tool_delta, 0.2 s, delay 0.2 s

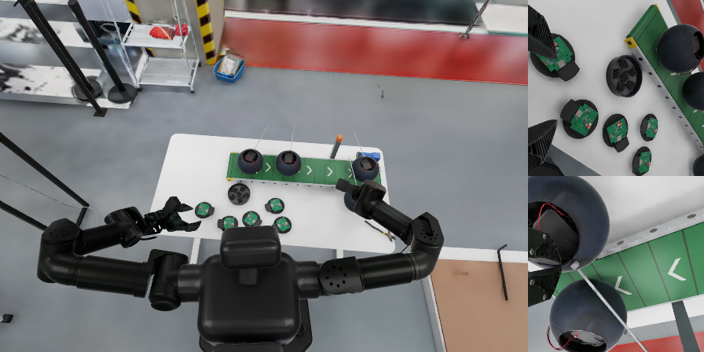R 481 1266 628, 25 81 53, 35 -59 73, 5. L -282 1252 487, 57 71 42, 59 0 -80, 72. Camera 1395, 1 88 48, 100 -1 0

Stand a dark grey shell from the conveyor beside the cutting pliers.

R503509500498500500495 L500500500500500500500
